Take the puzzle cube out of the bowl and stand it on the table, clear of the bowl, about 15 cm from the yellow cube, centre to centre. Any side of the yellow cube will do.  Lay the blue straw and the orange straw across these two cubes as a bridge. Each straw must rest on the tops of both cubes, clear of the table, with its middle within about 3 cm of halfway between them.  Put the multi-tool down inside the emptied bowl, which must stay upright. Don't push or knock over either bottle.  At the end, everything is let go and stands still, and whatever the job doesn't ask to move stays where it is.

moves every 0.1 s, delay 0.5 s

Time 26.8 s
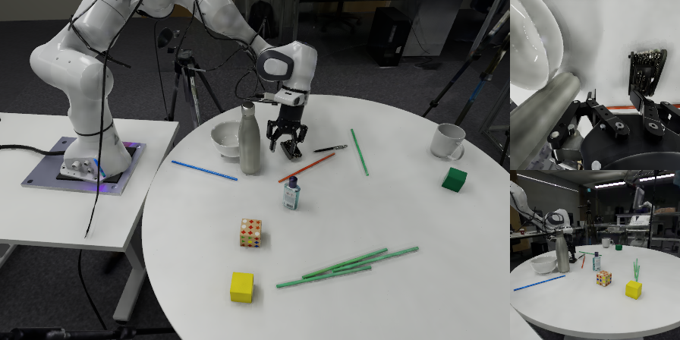C544 R523677451481592465595526518066e430563497

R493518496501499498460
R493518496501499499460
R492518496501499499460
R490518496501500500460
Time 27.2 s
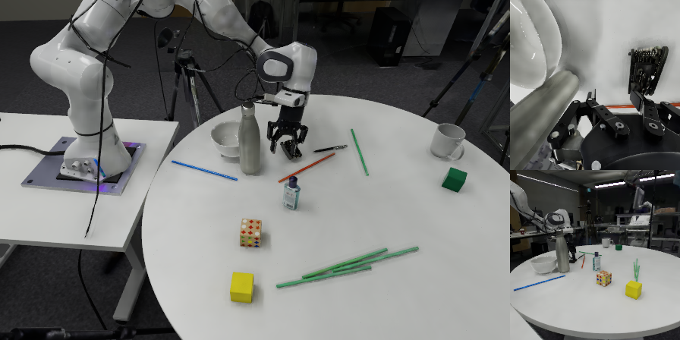C544 R523677450482592465595526519066e430563496

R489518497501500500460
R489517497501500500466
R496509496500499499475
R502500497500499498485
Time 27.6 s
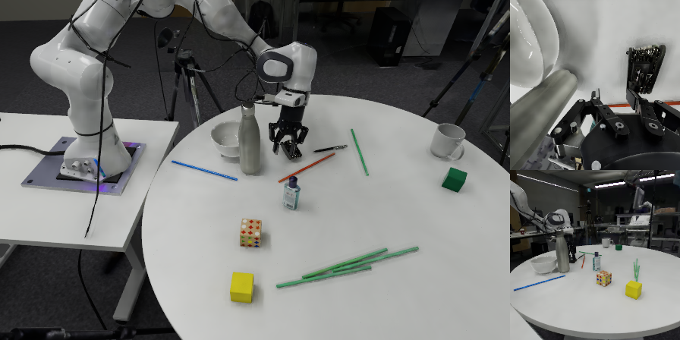C544 R524677450483592465595525519044e430563496

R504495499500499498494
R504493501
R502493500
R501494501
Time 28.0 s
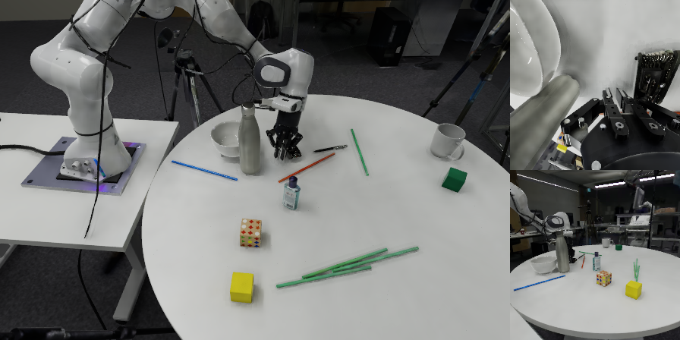C544 R520683449481592466595527519006e430564497

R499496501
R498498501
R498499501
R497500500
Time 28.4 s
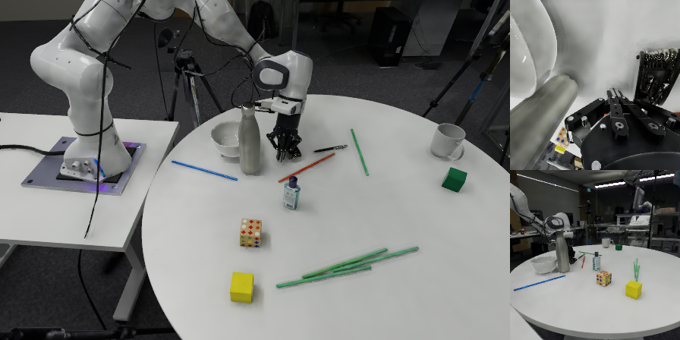C544 R521683449483592465595525520001e430564497

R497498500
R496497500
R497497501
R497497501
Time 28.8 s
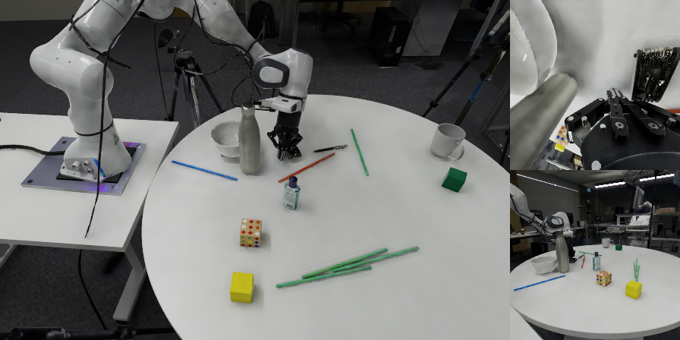C544 R522682449483592465595525520001e430564498

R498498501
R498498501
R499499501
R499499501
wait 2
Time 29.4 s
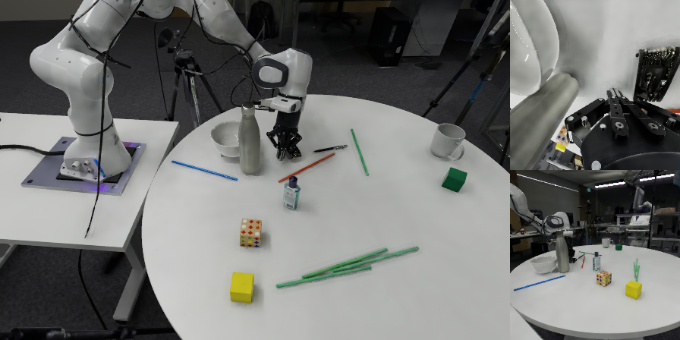C544 R521682449483592465595525520001e429564498

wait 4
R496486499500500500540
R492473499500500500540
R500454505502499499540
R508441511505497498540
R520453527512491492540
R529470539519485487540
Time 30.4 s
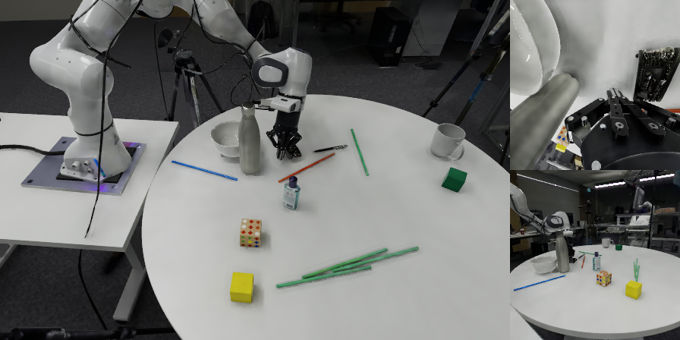C544 R521681449484592466595524520004e428562497

R529489540519484486533
R527503539517486486524
R519508526511491490515
R513508514507495493506
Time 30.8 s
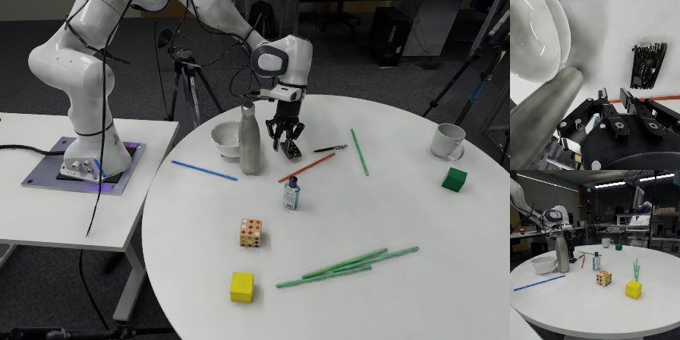C544 R523668452487594468595521524039e425556495

R510505505504498495500
R508504502503500496500
R508502501502500497500
R507502501502500497500
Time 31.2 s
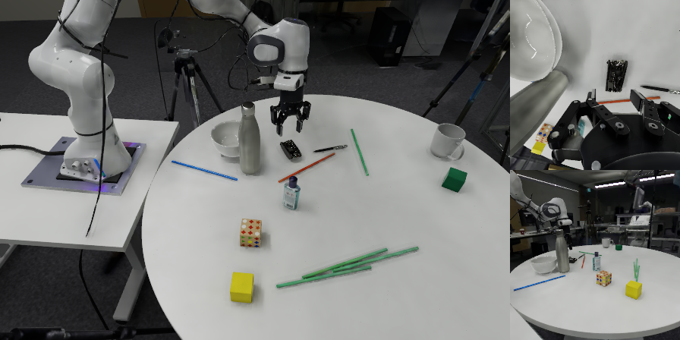C544 R530665463502599483592505540073e423548490

R506502501
R504502500
R502501500
hold
